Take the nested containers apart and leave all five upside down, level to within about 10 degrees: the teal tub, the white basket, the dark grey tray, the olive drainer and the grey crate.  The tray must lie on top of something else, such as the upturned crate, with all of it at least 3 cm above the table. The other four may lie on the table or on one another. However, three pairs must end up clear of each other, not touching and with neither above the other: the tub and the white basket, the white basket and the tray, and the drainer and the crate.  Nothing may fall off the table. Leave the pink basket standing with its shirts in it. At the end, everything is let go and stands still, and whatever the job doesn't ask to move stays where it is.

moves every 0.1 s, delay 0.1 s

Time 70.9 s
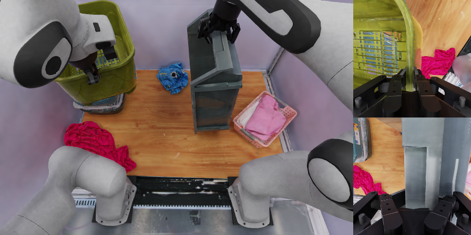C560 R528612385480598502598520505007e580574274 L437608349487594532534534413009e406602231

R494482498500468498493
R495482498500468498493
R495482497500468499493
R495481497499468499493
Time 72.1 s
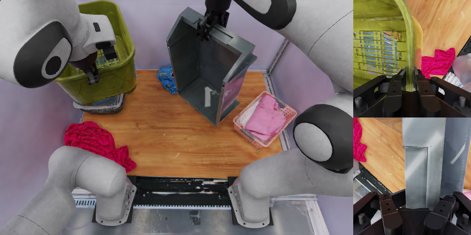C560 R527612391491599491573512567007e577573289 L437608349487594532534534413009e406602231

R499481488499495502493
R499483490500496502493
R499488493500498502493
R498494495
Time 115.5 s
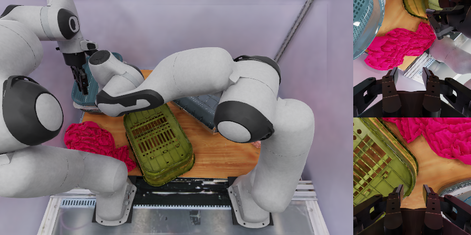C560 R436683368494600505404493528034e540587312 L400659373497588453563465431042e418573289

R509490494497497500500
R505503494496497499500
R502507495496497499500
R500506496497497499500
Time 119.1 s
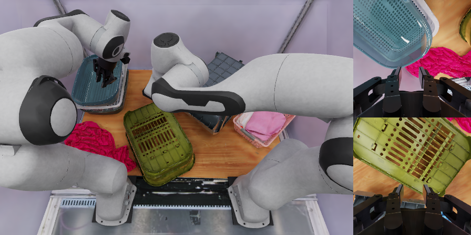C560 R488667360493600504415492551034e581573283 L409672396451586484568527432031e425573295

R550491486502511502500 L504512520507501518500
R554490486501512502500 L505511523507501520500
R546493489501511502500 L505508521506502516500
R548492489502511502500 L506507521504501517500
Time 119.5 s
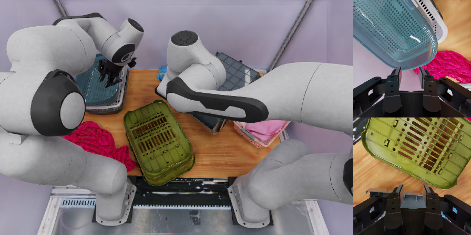C560 R501663358493600505420491559034e590575274 L411677400438578488563540433031e428574302

R549492489502512502500 L505505521503501519500
R554492489502514502500 L504504522502501521500
R546494490502512502500 L505503520502501517500
R548493491503512502500 L506505521502501518500
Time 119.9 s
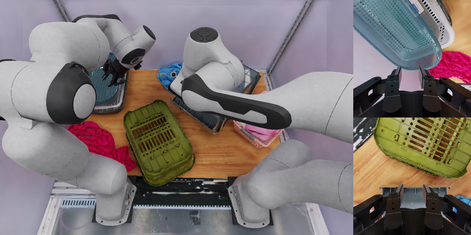C560 R512660357492600505426490567034e597578266 L413678403427568488557548433031e431576310

R550493491503513502500 L506504522502501519500
R554493491504515501500 L506504523502501521500
R546495493504513501500 L506503521502502517500
R548495494504513500500 L507505522502502517500
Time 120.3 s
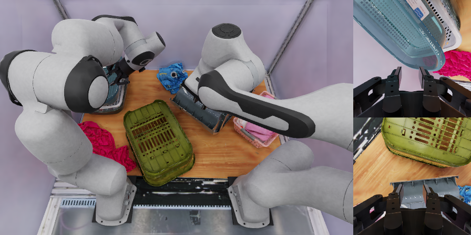C560 R524656356490599506434489574034e603583258 L414680406418556486549555432031e436579319

R551495494504514500500 L507504522502502518500
R556494495504516499500 L507503523502502520500
R547496496504514499500 L507503521503502517500
R548496496505514499500 L509505522503502517500
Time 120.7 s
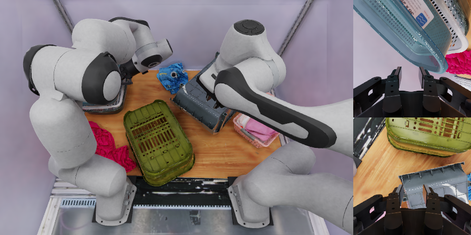C560 R534653355490599507442489581034e606588250 L416681409412544484542559431031e440583327

R549496495505515499500 L509505523503502518500
R554496495504517500500 L509504525503502520500
R545498495504514500500 L508504523503503516500
R547497495504514500500 L509506525506502516500
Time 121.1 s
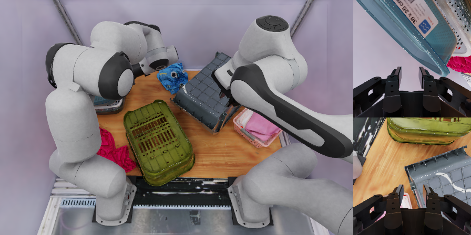C560 R546650355490599509452488587034e607593243 L418683412406531483533564431031e445589335

R548497495504515499500 L508507526508502516500
R553496495504517499500 L508507527510502518500
R544499495504514499500 L507505524509502515500
R545498495504514499500 L507507525511502514500
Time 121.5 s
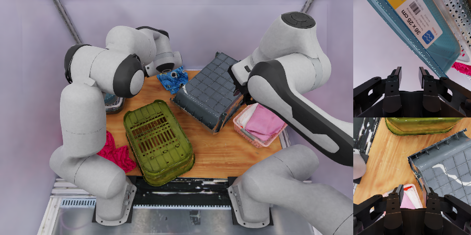C560 R559646354490599511465486593034e607598236 L420685417403517483524571434031e451598343

R546497495503515499500 L507508525514502513500
R551495495503517499500 L507507527517502513500
R542497496503514499500 L505505523514503510500
R544495496503514499500 L505506524515503509500
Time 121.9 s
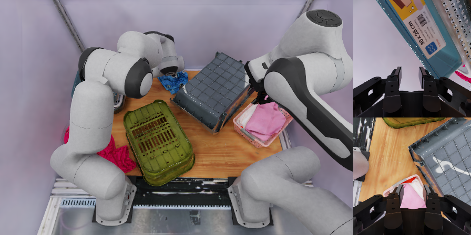C560 R569644354491599513476485596034e605602231 L421688420402510483518579441031e454604348

R545494496503515499500 L505507524517503509500
R550493496503517499500 L505507524519503509500
R542494496502514499500 L505506522516503508500
R529498496502510499500 L506509524519503509500
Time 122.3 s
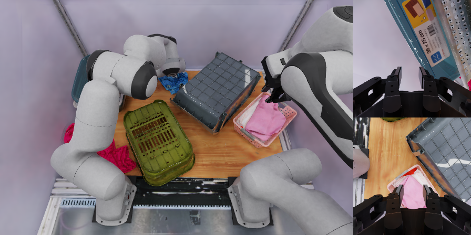C560 R581641353492599515488484598034e602604228 L422690424402506483514587452031e457610351

R516502497502506498500 L507511528523503511500
R509505498502504498500 L506509525519503509500
R507506498502503497500 L506510526519503510500
R507506498502503497500 L506510525519503509500
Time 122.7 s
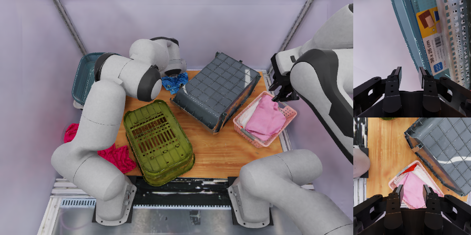C560 R584639353491598515492484598034e601605227 L424694428402502482508595469031e460617354

R507506498502503497500 L506509525519503509500
R505506497501502498500 L504507522515503507500
R501506497 L504506520513503507500
R499504498 L503505519512503506500
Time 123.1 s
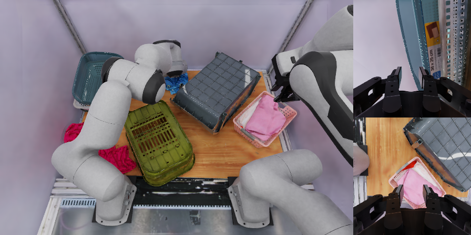C560 R587640353495599516495484599034e601605227 L425696431402499481503598481031e462623356

R498502499 L503505519513503506500
L503505519513503506500
L503506518513503506500
L503505517512503506500
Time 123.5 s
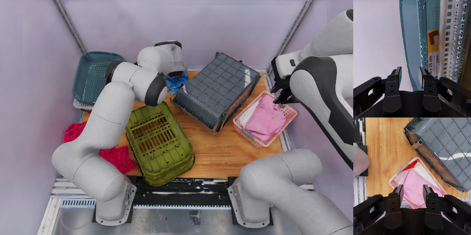C560 R586641352494598517494483598034e603607226 L426698434402497481499600491031e464628357

L503503514509503505500
L503501512506503504500
L502499510505503504500
L501498509504503503500
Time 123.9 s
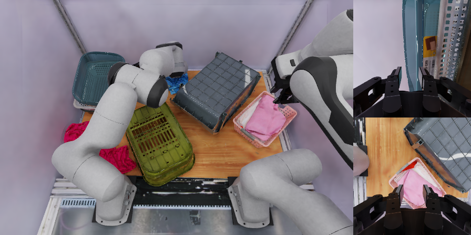C560 R586641352494598517494483598034e603607226 L426700435402496481497600495031e464631358

L500497508504503503500
L500498508504503503500
L500498507503503503500
L500499506502502502500
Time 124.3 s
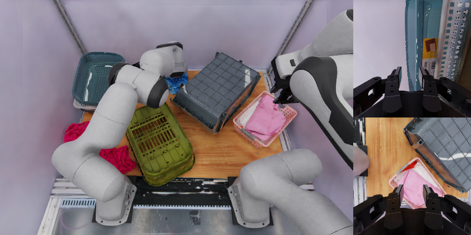C560 R586641352494598517494483598034e603607226 L426699436402495482496600498031e464631358

L500500503
hold
hold
hold
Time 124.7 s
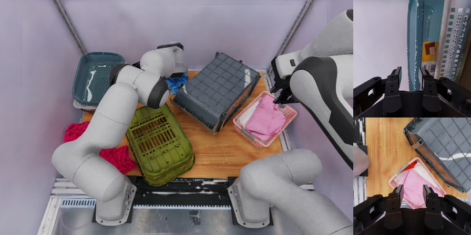C560 R586641352494598517494483598034e603607226 L426699437402494483494600499031e464632359

hold
hold
hold
hold
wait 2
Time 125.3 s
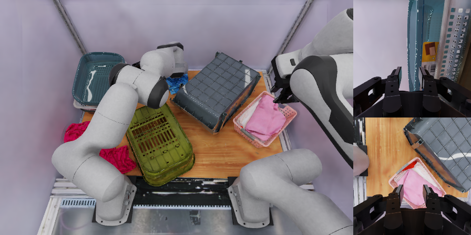C560 R586641352494598516494483598034e603607226 L426699437402494483494600499031e465632359

hold
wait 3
L499504499499500503500
L497508499498500507500
L497508500498501507500
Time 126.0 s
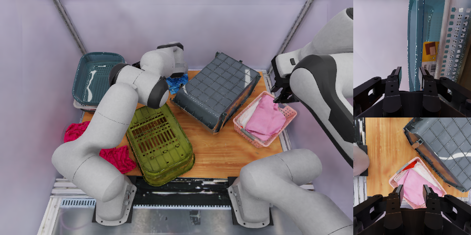C560 R586641353494599516495483598034e603607227 L426699437402493483493600499031e465633359

L495510501498501507500
L494509502499501507500
L495506502500501506500
L494503502500500504500
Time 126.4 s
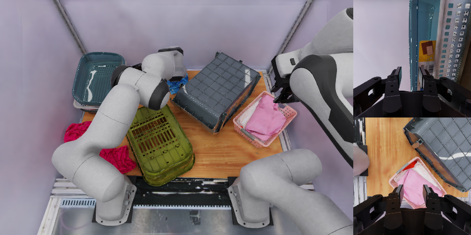C560 R586641353494599516495483598034e603607226 L424701436402487484487599497031e465636359

L493501502
L492499502
L494499502
L496500502
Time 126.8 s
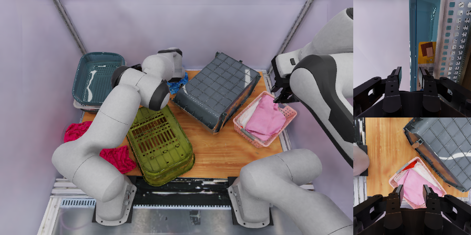C560 R586641353494599516495483598034e603607226 L422701437403484483485599497031e465637360

L497501501
L498502501
L498502501
L498502501
L498502501
L498502501
L498502501
L498502501
L498502501
L498502501
L499502501
hold
